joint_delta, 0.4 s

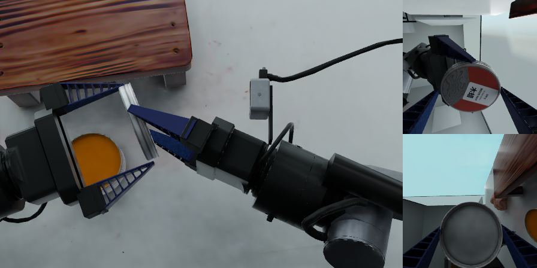R joints -26 -43 62 -109 -63 -14 -29, 351 79 217, 57 82 0, 0 0 -100, 97. L joints -7 24 6 -85 117 80 6, 345 92 216, 25 -97 0, 97 25 0, 103. Camera 171 29 857, 23 -3 -97, -13 -99 0

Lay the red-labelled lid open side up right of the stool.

R495418493464506512511460 L515527528507525530501501
